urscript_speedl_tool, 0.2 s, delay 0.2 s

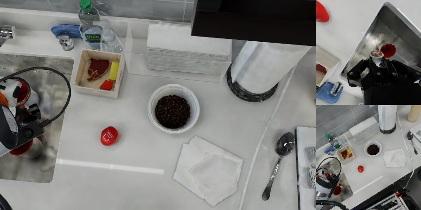R -381 911 208, 6 100 4, -87 7 -49, 36. Camera 948, 0 96 29, 100 0 0

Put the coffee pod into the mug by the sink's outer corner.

speedl(in_tool([0.020, 0.069, 0.040, -0.07, 0.02, 0.19]), a=5)
rq_move(255)
